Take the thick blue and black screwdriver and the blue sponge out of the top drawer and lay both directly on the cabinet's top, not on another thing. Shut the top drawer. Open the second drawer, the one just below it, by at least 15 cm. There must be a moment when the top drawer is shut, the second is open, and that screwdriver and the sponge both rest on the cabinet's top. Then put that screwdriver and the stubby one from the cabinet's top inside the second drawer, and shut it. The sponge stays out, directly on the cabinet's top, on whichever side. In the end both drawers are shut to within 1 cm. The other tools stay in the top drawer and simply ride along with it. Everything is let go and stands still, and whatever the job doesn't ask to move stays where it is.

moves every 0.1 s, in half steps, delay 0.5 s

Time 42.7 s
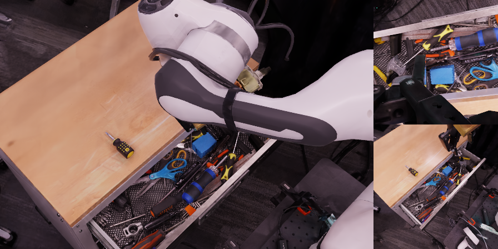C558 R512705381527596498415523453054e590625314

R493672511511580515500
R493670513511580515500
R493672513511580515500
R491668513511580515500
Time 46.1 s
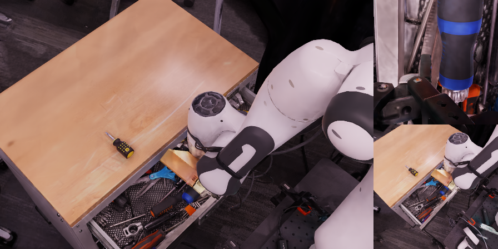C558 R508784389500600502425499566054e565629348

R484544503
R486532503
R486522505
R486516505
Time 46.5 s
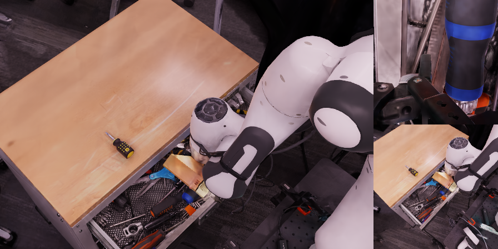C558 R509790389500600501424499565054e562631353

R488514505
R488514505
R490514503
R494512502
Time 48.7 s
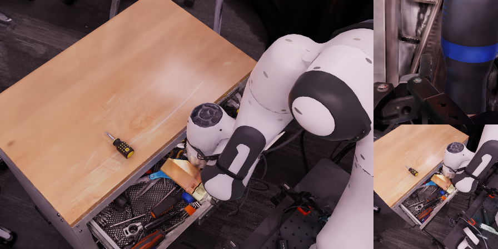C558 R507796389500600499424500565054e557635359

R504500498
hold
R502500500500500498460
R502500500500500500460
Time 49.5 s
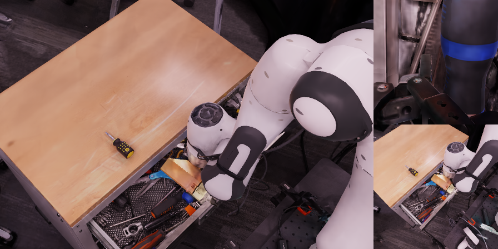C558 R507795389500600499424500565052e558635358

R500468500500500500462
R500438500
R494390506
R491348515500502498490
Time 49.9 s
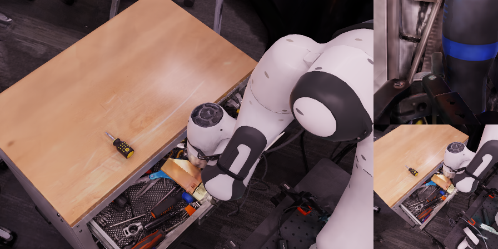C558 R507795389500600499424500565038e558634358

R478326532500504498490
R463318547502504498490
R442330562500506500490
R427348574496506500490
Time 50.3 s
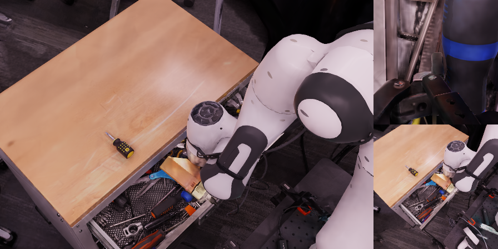C558 R506791389499600499425500566038e561632353

R407392593494506502490
R388432611490506503490
R375476626490504501490
R366508638488502499490
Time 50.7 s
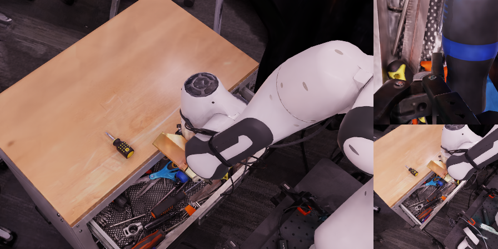C558 R503766396501600503427499569038e570626339

R384558619488500499490
R405594595488500499490
R438606559488500499490
R456598531490500499490
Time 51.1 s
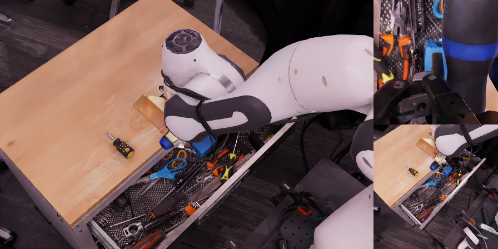C558 R491748410499600505429496571038e570626339

R465578517
R471560512
R475538510
R479524510
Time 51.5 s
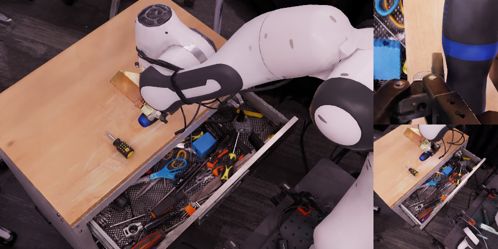C558 R479755424500600502429499571038e562632355

R479516510
R481512509
R481514509
R483514509
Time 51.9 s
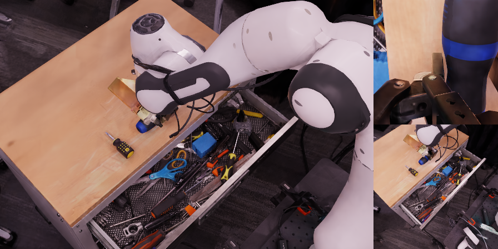C558 R478764425501600500429501571038e558636362

R484514507
R488512507
R492508505
R496504502
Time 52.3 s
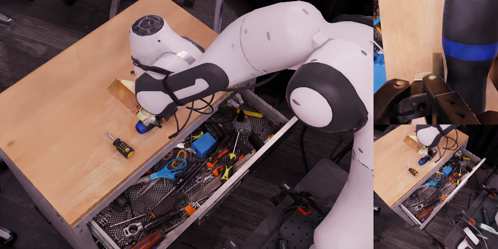C558 R477764425501600500429501571038e557637363

hold
hold
R502498498
R502498498
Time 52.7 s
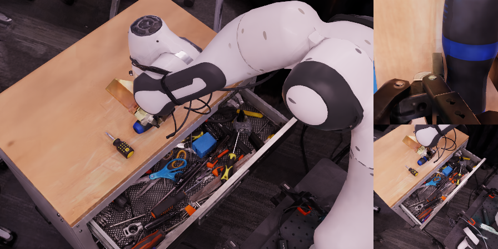C558 R475766426500600499429501571038e556638365

R504498498
R504498498
R504498498
R504498498
R504498498
R504498498
R504498498
R504498498
R504498498
R504498498
R504498498
R504498498502500500517
R502496498502500500517
R502496498502500500517
R500498500500500500511
R500474500
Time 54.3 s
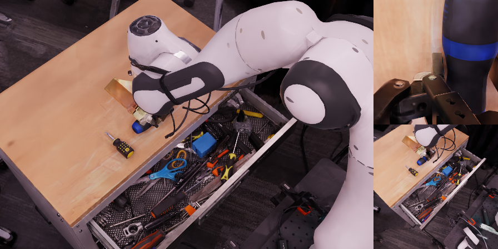C558 R475766426500600499429500571038e556639365

R500450500
R525422492502486500529
R553400480504472498529
R592424463506452498526
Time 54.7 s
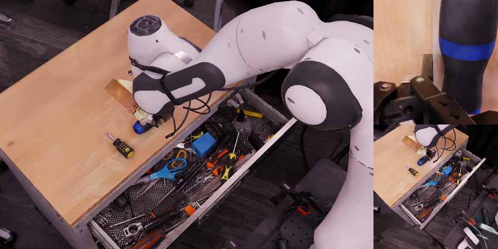C558 R475765426500600500429500571055e556638364

R621456449508438499518
R638488440508428499509
R642508439510424501500
R634518442512424503500
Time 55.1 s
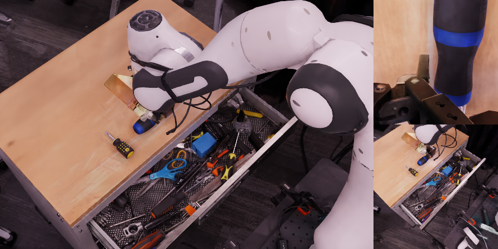C558 R476758428499600504426497567066e559635359

R625520449514422503500
R603534460514422503500
R584546472516422503500
R551570484516422503500
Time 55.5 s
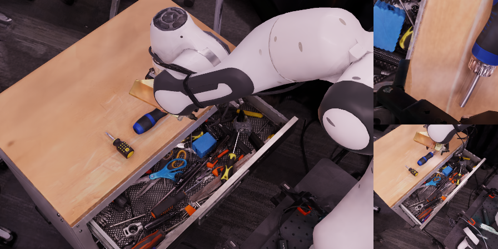C558 R494753422499600509408496539083e568628347

R526590494514422503500
R500612506514422503500
R483630517512420501500
R474628522510430501500
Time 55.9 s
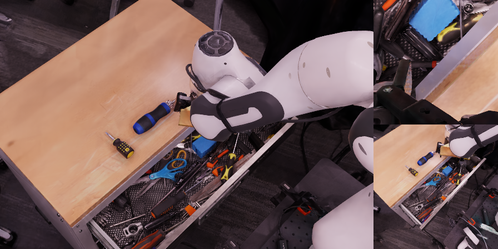C558 R511758416494599515400494500083e574625337

R472622524508438499500
R474588522504460500500
R476556524502476500500
R476528526500486500500
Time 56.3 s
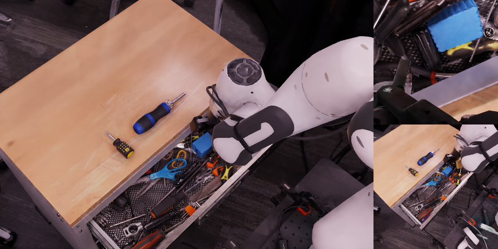C558 R515770415486597521408495462083e572626342

R480512526502490500500
R484506523502494500500
R487508519
R489510515
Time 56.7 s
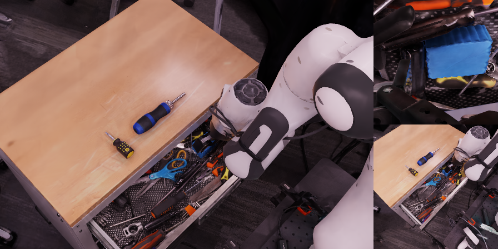C558 R514784414481596520419496442083e567631356

R493510511
R496508506
R498506502
hold
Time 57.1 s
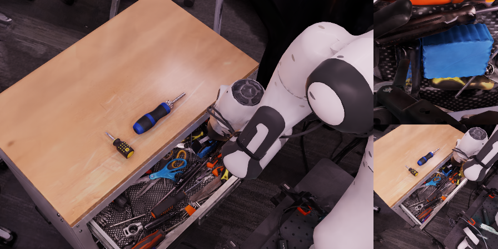C558 R513784416480596520420496439083e565632359

hold
R502496498
R502496498
R502496498
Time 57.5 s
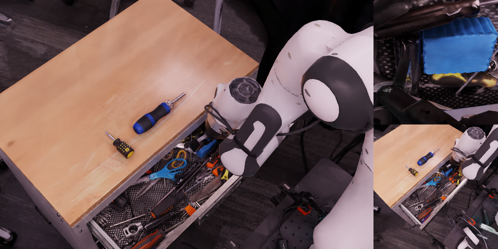C558 R512785418480596520421496439083e564633361

R502496498
R502496498
R502496498
R502496498
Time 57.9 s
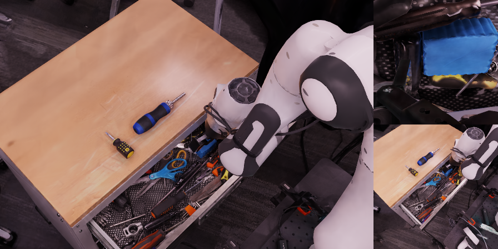C558 R511786418480596520421497439083e564634361

R502496498
R502496498
R502496498
R502496498
R502498498
R504498496
R504500496
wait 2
R496512504502502502500
R491524509504504506500
R487536509502504506500
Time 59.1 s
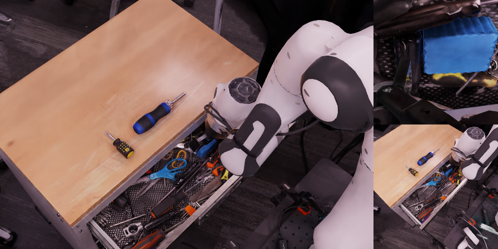C558 R512785418481596520421497439083e564633361

R484548507
R485554511
R483554517
R482554521
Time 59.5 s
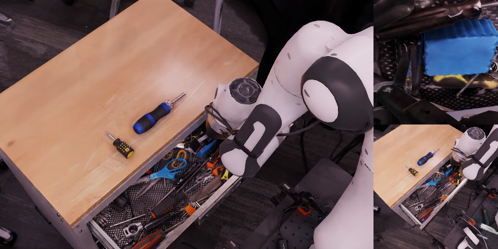C558 R512785418480596521421497439083e563634361

R480554522
R481544519
R485534517
R487526515
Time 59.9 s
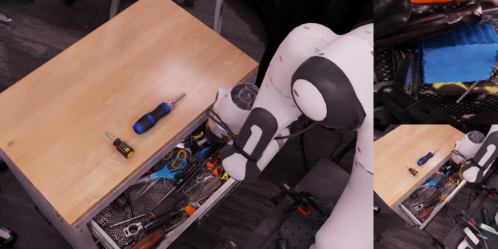C558 R511789417479595521421496439083e560636364

R489520513
R491518511
R491518511
R493516509
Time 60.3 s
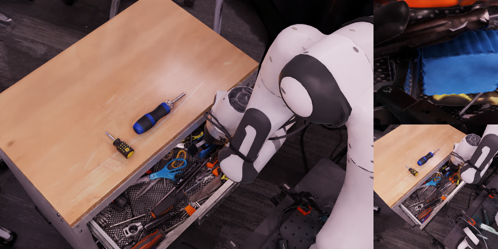C558 R510794419479595521421496439083e558639367

R494514506
R498508504
R500506504
R500506502
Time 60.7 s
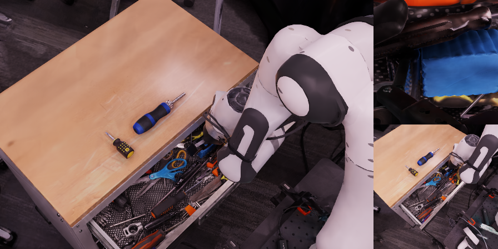C558 R510794419479595521420496440083e556640368

R500506502
R500506502500498500460
R500504502500498500460
R500506500500498500460
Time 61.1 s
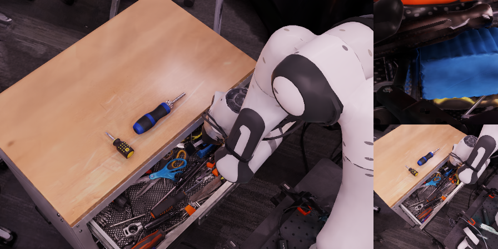C558 R509795420478595521420495441083e555641369

R497512490498496498460
R497516484498496498460
R499514486498496498460
R499512486498496498460
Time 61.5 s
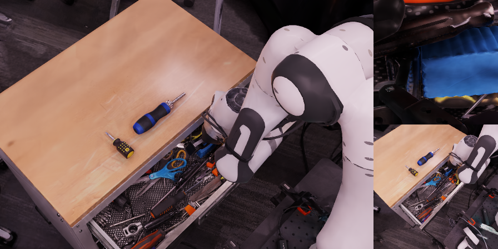C558 R509794421478595523419495441072e556641369

R499512486498496498460
R505488482
R510462475
R520418466
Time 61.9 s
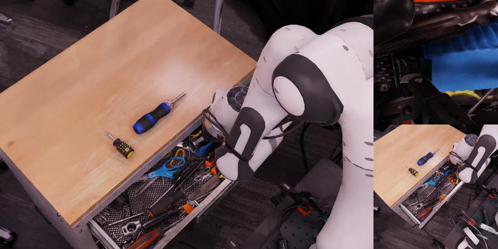C558 R509794422478595523419496441053e556641369

R531374458
R544336467
R561314481500496494490e586400275
R571308513501496490490e546420250
R570304531501496488490e513440242
R554312558499492490490e498456288
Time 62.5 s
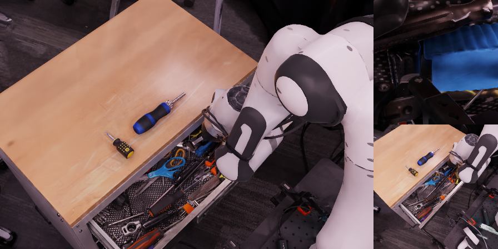C558 R507790420476595522420493441053e560638365

R540324585499490492490e492472344
R527370616501490492490
R518430631501494492490
R508488636497494492490
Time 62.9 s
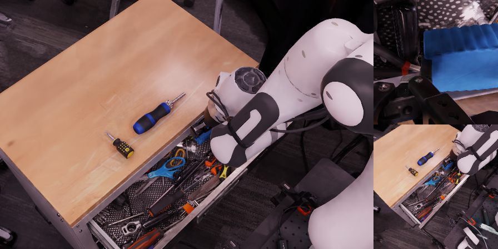C558 R510772423476594523418493443053e570629352

R499522642492496497490
R492558607490498501490
R491582573490500501490
R497582536492500501490
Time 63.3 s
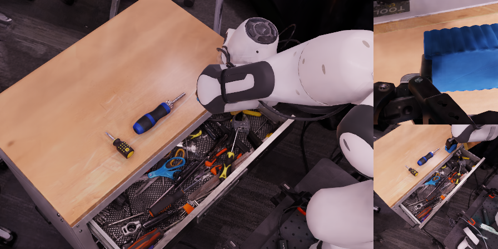C558 R514748439477594525420496441053e573626341

R493568515
R494546506
R500530506
R504512506504500496490
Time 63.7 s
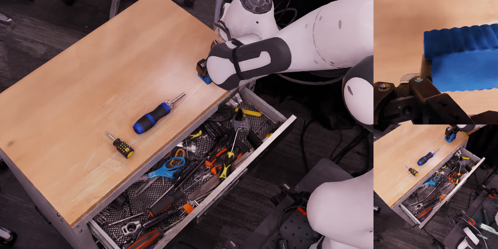C558 R514753457478595523420496440053e579630357

R508504505504500494490
R508502501504500494490
R510502501
R510500501
